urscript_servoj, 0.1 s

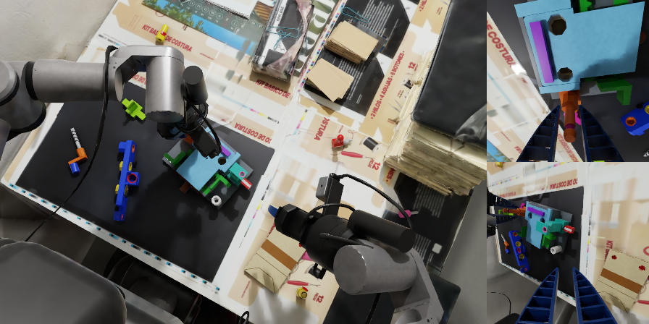R joints -51 -101 53 -120 -126 49 -70, 318 -199 179, 14 56 -82, 5 -83 -56, 20. L joints -85 40 -73 -82 85 84 141, 417 76 87, 0 0 -100, -93 36 0, 27. Camera 229 -168 971, 19 10 -98, 44 -90 0
servoj([-0.8972, -1.7681, 0.9185, -2.0961, -2.1962, 0.8518, -1.2290]) # right
rq_move(206) # right
servoj([-1.4916, 0.7042, -1.2680, -1.4303, 1.4788, 1.4672, 2.4616]) # left
rq_move(188) # left

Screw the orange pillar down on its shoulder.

rq_move(209) # right
servoj([-1.4868, 0.7025, -1.2603, -1.4295, 1.4739, 1.4788, 2.0964]) # left
